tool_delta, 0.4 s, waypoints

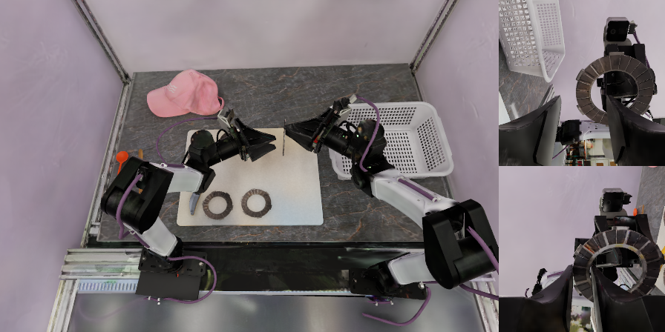R 64 666 443, -82 -4 57, 1 100 8, 19. L 10 743 452, 91 -3 41, 0 -100 -7, 48. Camera 945, -6 89 45, 100 6 0

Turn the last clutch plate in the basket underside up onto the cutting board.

R500500500500500500481 L488500522501502500499
